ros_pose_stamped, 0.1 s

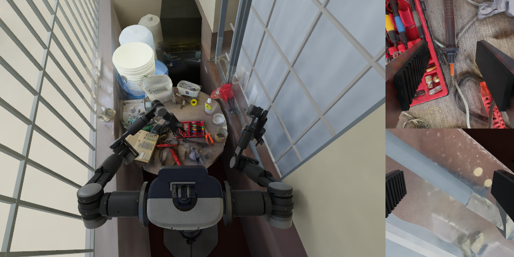R 462 -428 115, 2 -3 -100, 68 74 -1, 74. L 528 44 107, -10 -41 -90, -96 26 -1, 44. Camera -151 -33 1369, 50 0 -87, -1 -100 -1
right_pose: {position: {x: 0.4622, y: -0.4278, z: 0.1154}, orientation: {x: 0.362, y: 0.932, z: -0.011, w: 0.013}}
right_gripper: {position: 0.0741}
left_pose: {position: {x: 0.5283, y: 0.0439, z: 0.1074}, orientation: {x: 0.591, y: -0.777, z: 0.136, w: 0.171}}
left_gripper: {position: 0.0444}

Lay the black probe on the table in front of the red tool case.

finished: true
